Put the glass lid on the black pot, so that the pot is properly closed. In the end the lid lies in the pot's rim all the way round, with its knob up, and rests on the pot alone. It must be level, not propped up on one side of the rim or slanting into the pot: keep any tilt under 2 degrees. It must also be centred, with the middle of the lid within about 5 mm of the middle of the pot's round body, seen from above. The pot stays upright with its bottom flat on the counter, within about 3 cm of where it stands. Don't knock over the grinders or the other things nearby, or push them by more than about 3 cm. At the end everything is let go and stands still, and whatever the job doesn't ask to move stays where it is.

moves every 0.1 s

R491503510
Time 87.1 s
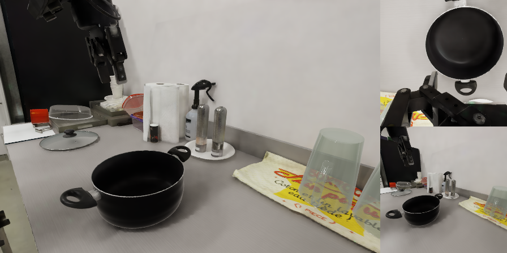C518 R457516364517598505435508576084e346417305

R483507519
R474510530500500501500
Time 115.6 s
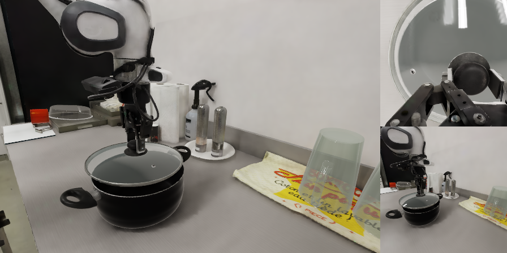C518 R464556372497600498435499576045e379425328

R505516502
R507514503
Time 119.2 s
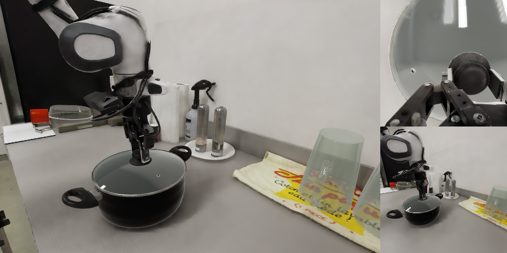C518 R467563373503600502435500576045e382427329

hold
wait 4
R498501499500500499539
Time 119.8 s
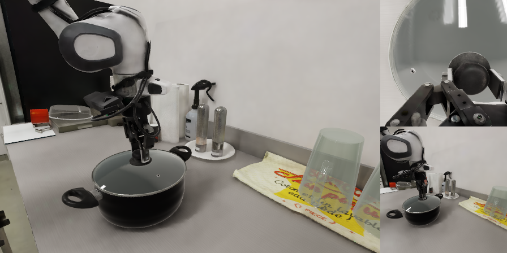C518 R467563373503600503435500576045e382427329

R498501499500500499539
R498500499500500499539
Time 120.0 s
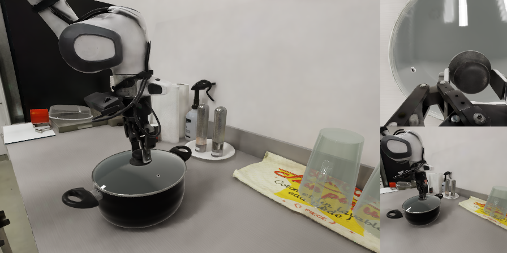C518 R468563374504600503435501576058e383427330

R496499498500500500530
R495491498500500501522
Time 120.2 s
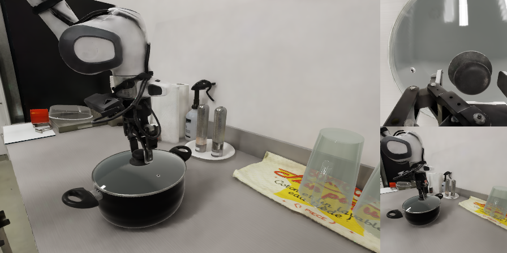C518 R468564374505600503435501576075e383427330

R496484498500500501513
R496470498
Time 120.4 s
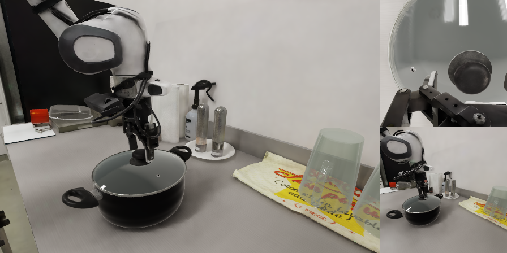C518 R468563374505600503435501576084e382427329

R495458498
R494448497
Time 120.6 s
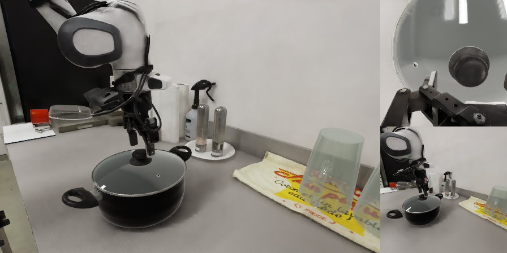C518 R468558374505600504435501576084e380425328

R494443497
R493456497
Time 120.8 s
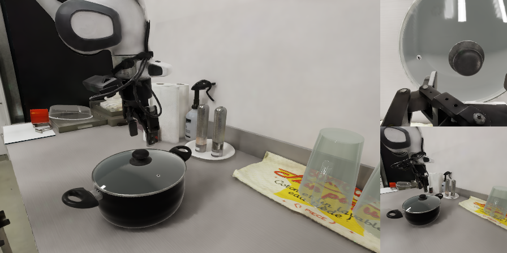C518 R469551374505600504435500576084e377423326

R493471496
R493485496
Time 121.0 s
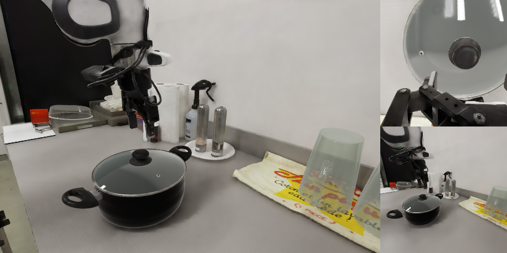C518 R469547374506600505435500576084e374422325

R493493496
R493495496
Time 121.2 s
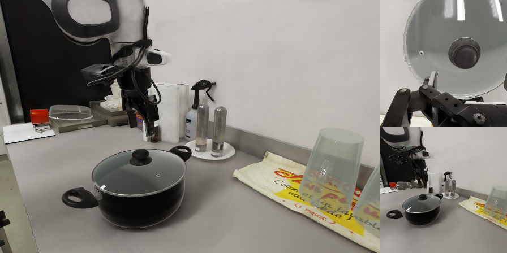C518 R468547374505600504435500576084e374422324

R494495496
R495494497
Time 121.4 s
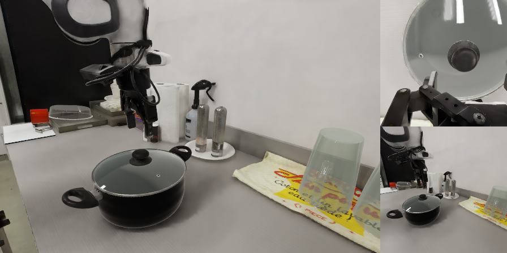C518 R467547373504600504435500576084e374422324

R497494498
R499495499
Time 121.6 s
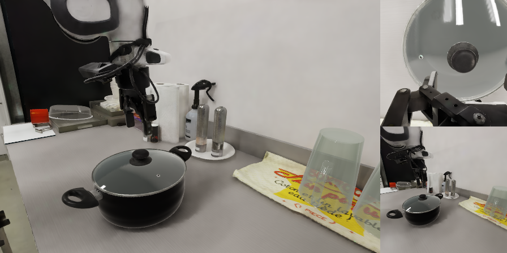C518 R467546373504600503435500576084e373422324

R500497500
hold
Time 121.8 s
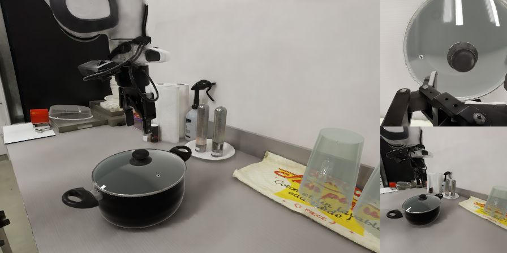C518 R467545373504600503435500576084e373422324

hold
hold
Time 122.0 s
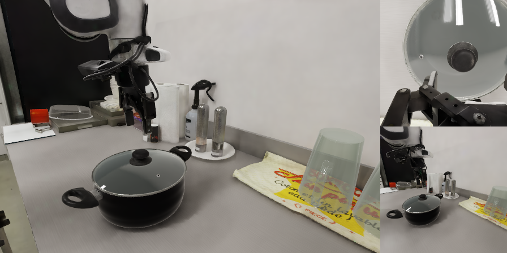C518 R467545373504600503435500576084e373422324

hold
hold
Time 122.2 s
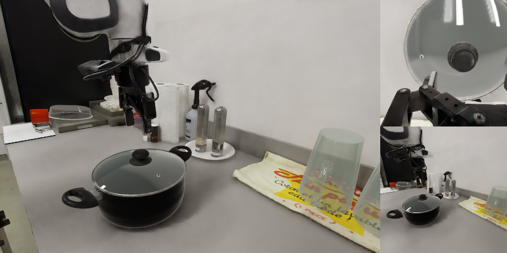C518 R467545373504600503435500576084e373422324

hold
hold
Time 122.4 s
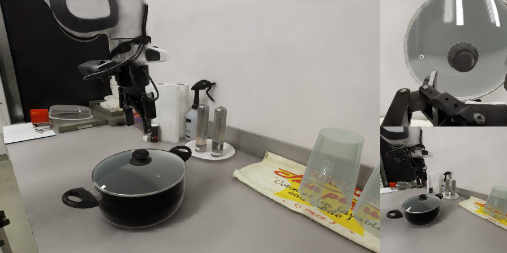C518 R467545373504600503435500576084e373422324

hold
hold
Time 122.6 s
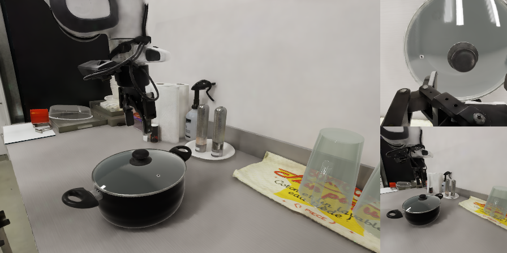C518 R467545373504600503435500576084e373422324

hold
hold
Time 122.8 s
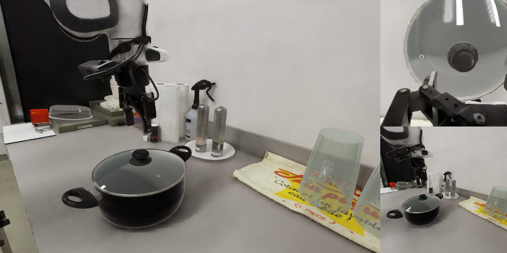C518 R467545373504600503435500576084e373422324

hold
hold
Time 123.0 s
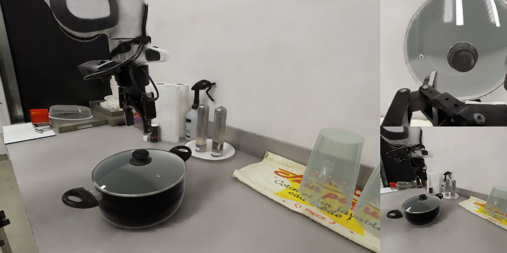C518 R467545373504600503435500576084e373422324

hold
hold
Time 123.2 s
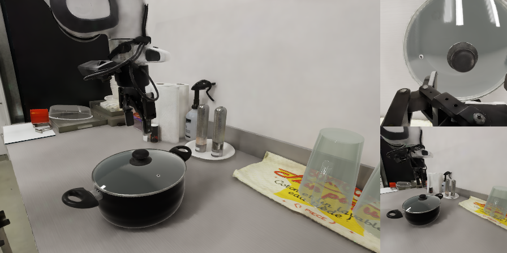C518 R467546373504600503435500576084e373422324

hold
hold
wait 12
done
